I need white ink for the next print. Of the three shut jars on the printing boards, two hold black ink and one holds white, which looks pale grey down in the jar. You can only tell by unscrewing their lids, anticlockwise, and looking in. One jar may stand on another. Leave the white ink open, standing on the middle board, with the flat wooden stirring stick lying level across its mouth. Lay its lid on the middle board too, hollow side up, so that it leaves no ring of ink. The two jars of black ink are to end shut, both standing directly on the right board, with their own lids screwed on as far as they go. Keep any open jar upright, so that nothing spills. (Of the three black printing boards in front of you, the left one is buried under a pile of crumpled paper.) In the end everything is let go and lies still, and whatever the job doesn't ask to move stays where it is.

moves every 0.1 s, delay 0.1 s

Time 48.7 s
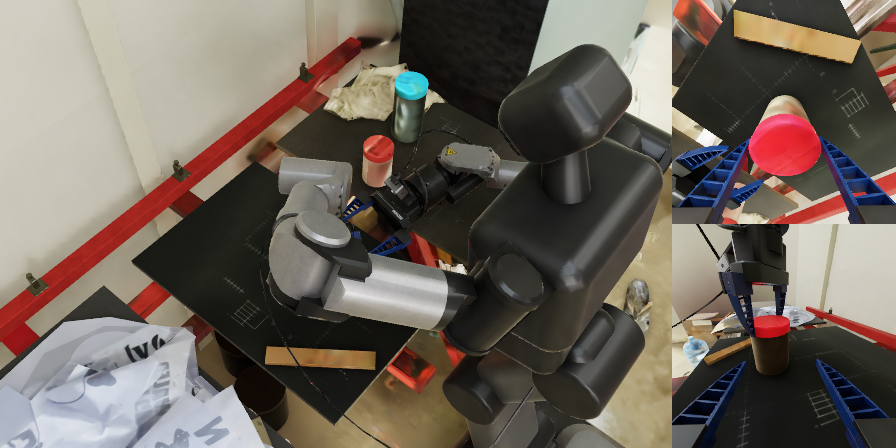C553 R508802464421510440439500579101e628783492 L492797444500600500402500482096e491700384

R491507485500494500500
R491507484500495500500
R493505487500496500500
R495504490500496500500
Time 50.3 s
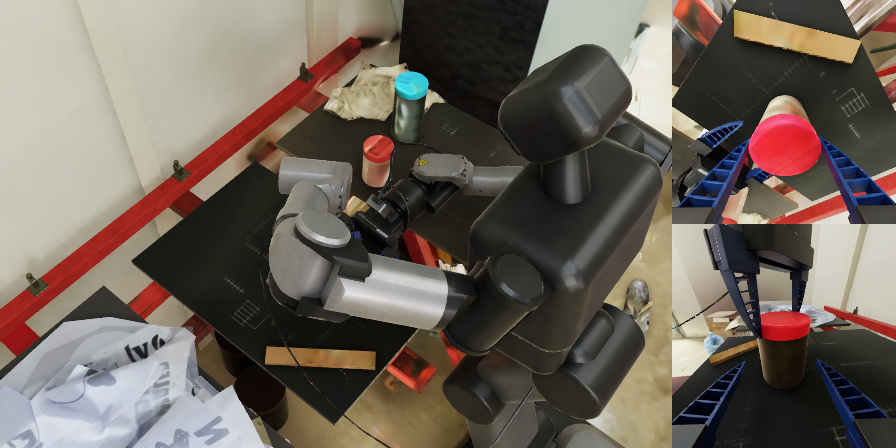C553 R502807453430510429429501570101e614782491 L492797444500600500402500482097e491700384

hold
R491502494
R483502486
R487501487
R490501488
R489503489
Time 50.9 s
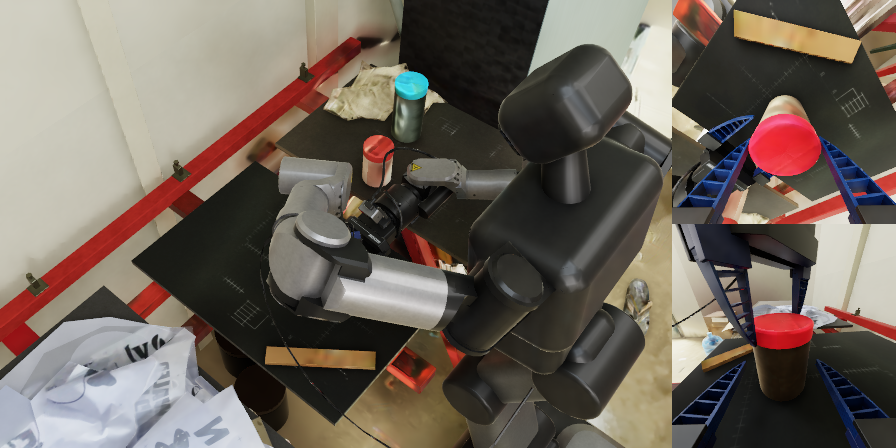C553 R497808449430510429429500571101e610782490 L492797444500600500402500482097e491700384

R488501486
R493501492e494497504
R495501493e496496505
R496504494
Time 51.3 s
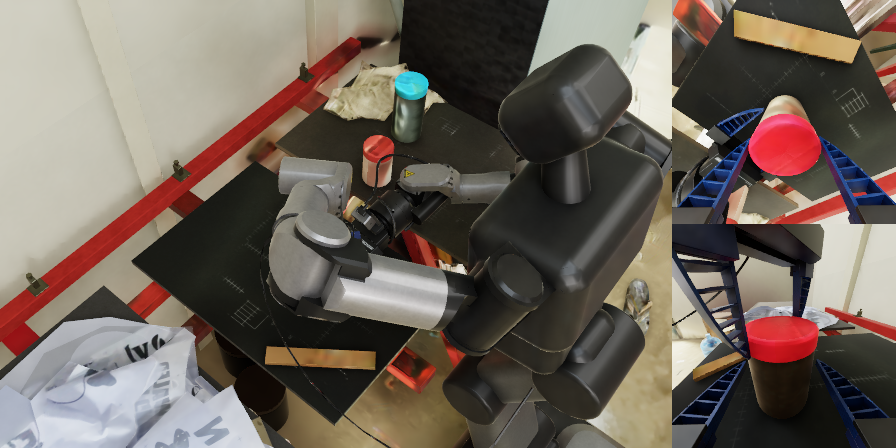C553 R494807446430509429429501571101e607781489 L492797444500600500402500482097e491700384

R495502494
R495500494
R495500495
R496501495
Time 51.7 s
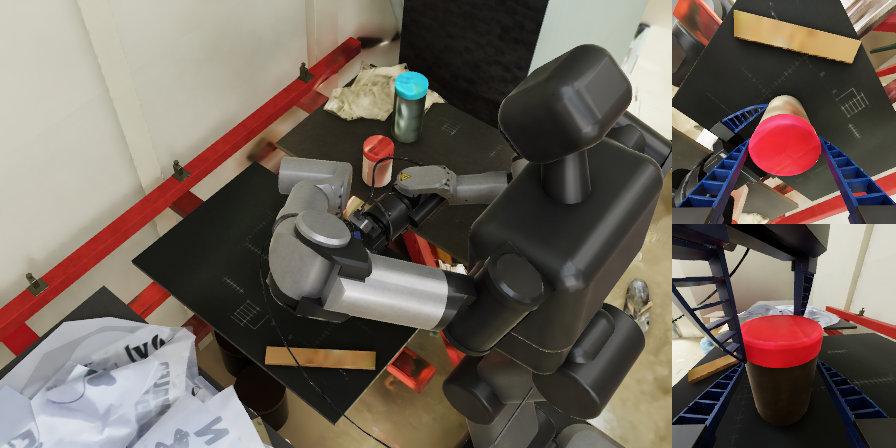C553 R492808444430510429429500570101e605781489 L492797444500600500402500482097e491700384

R496501495e496496505
R496501495e496496506
R499503497
R499502499
